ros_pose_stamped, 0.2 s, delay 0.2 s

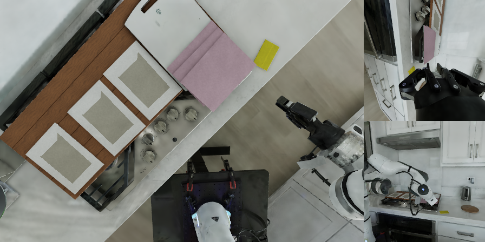R 563 -157 173, 61 61 -50, 35 36 86, 27. Camera 620 157 759, -16 -4 -99, -5 -100 4
pose: {position: {x: 0.5635, y: -0.1570, z: 0.1730}, orientation: {x: 0.331, y: 0.801, z: 0.460, w: 0.191}}
gripper: {position: 0.0272}

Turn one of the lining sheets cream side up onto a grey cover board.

pose: {position: {x: 0.5679, y: -0.1289, z: 0.1442}, orientation: {x: 0.312, y: 0.755, z: 0.532, w: 0.220}}
